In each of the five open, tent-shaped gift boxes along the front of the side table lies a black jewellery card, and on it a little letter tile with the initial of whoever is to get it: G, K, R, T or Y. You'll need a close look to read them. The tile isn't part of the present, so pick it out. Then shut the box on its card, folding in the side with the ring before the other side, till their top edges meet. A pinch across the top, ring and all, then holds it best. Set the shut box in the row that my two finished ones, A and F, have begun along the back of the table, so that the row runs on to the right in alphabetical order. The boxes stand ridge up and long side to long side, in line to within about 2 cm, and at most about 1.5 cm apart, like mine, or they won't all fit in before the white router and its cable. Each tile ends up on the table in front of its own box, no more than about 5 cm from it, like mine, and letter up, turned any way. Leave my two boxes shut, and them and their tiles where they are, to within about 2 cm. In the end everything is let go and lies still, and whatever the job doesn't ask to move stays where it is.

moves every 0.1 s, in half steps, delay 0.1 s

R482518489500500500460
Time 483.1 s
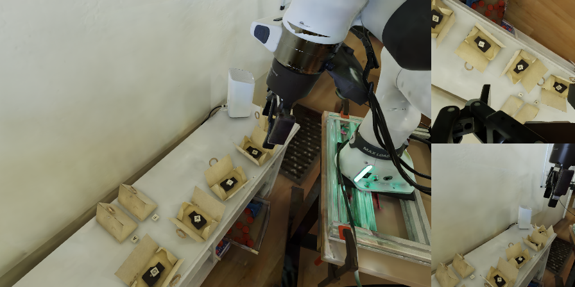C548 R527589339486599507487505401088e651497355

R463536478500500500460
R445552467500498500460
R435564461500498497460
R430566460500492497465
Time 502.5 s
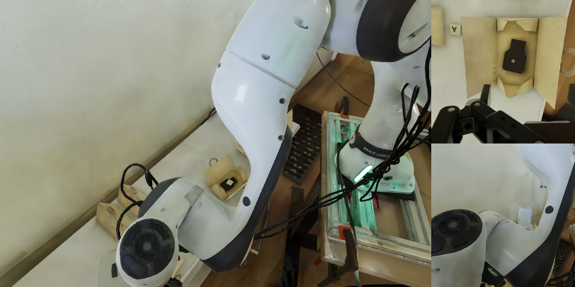C548 R461663289479597513583524450088e547529341

R504498502
R502498503
R502498503
R502498503
R504498502
R504498502
R502514499
R498530494
R496546488
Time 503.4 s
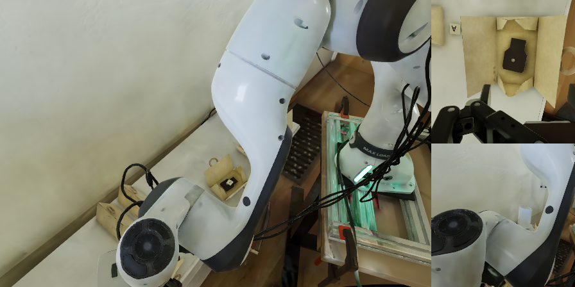C548 R461663289479597513583524450088e547530341

R491558484
R486570485
R482578489
R478562494
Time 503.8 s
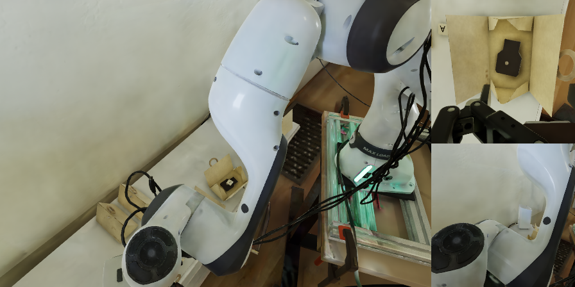C548 R462670288480597512583523450088e545534340

R475544496
R470518500
R467502503
R463490508
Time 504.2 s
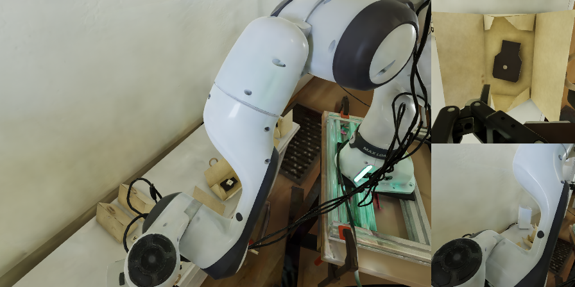C548 R461676288480597512583523449088e543539339

R461488512
R460490517
R463492521502498496500
R465500524502498493500
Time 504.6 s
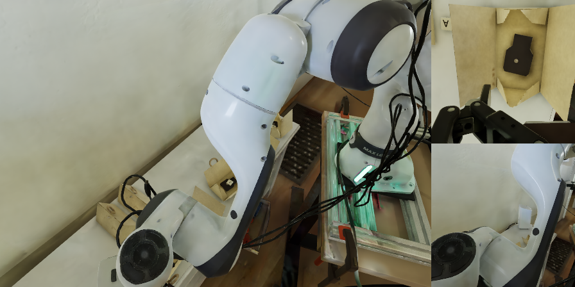C548 R456673289478597511582525449088e542539340

R467506523501498492500
R470512517500498490500
R471516512497498490500
R473520510497500490500
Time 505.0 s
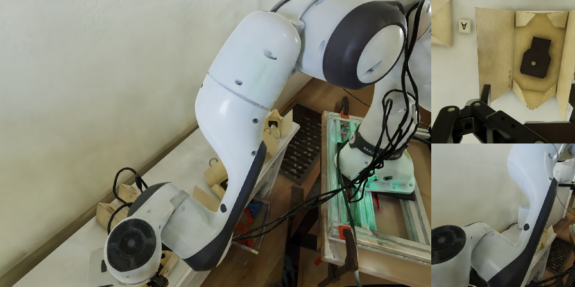C548 R451672293478597512583525449088e541540342

R472524509497500490500
R468526511495498486500
R465526514495498484500
R468526511492498479500
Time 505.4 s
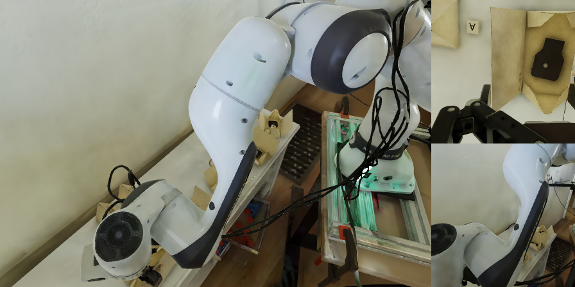C548 R447674296481597511583522449088e539544344

R473524508486498475500
R482524499485498474500
R488524494484498472500
R500524487486498475500
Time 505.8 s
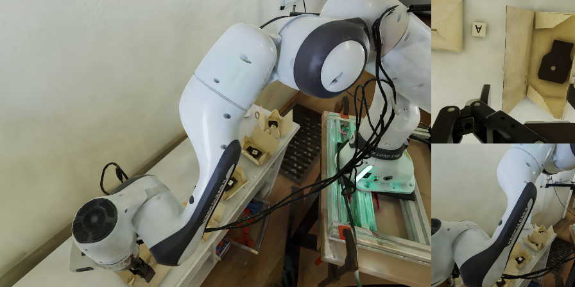C548 R444676298490599507584512448088e537550347

R510526480486498478500
R522522473488498481500
R530514470491498484500
R539502468494498489500
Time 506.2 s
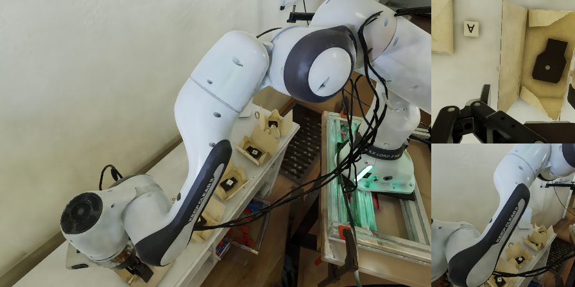C548 R445678297497600502585504447088e536554349

R543490467497498492500
R548486471498498494500
R552482476
R550482480
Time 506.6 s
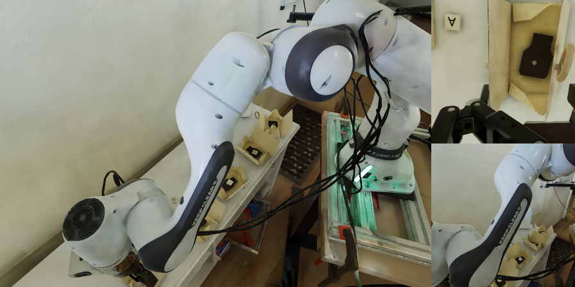C548 R448678293499600500585501448088e536553348

R550484480
R544488499
R538490517
R530492527
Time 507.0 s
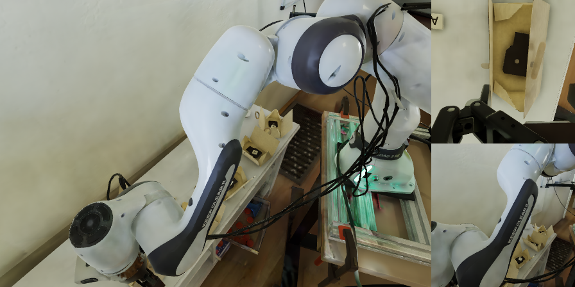C548 R453677290500600500586500448088e537549348

R523492530
R520492530
R519492528
R520492527
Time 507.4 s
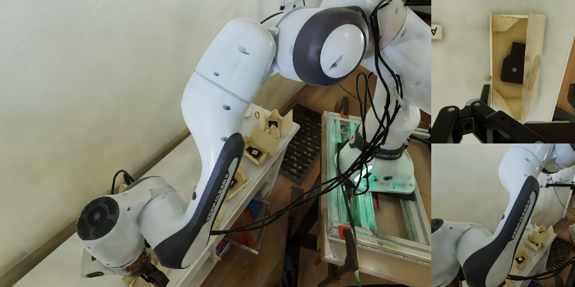C548 R455676293500600500585500448088e537547350

R520492527
R519492528
R516492525
R514492519
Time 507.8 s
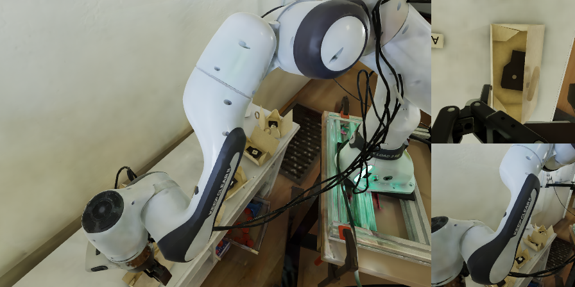C548 R457676295500600499585500448088e537545351

R512494513
R510494510
R509494508
R507494510
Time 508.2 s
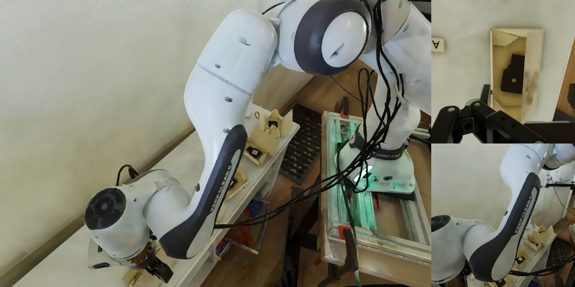C548 R457676296500600500585500448088e538544352

R506496508
R505496504
R504498499
R503500498
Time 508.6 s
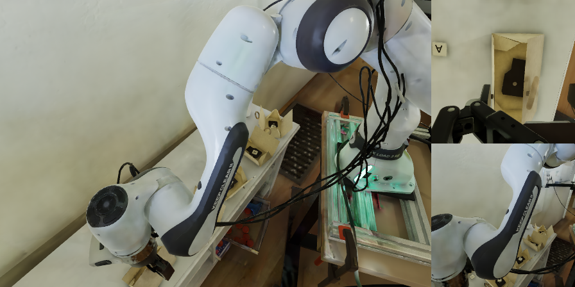C548 R458675298500600500585500448088e538542352

R502500496
R499502496
R498502497
hold
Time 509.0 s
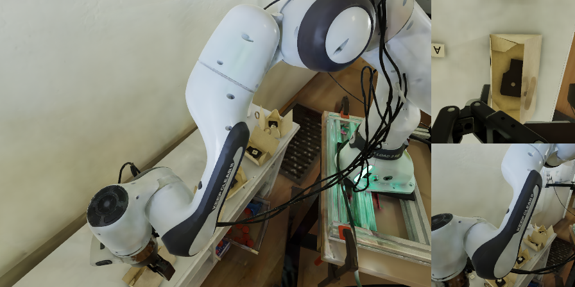C548 R459675297500600500585500448088e538542352

hold
hold
hold
hold
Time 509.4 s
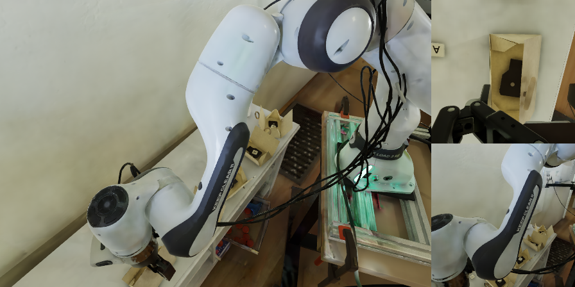C548 R459675297501600500585500448088e538542352

R496496498500502500460
R496494498500504500460
R499496498500502500460
R500498500500502500460
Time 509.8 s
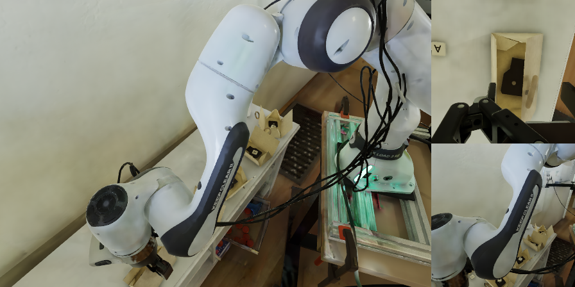C548 R458675297500600500585500448071e538542352

R502498499500502500460
R502500499500502500460
R503500500500502500460
R503500500500502500461
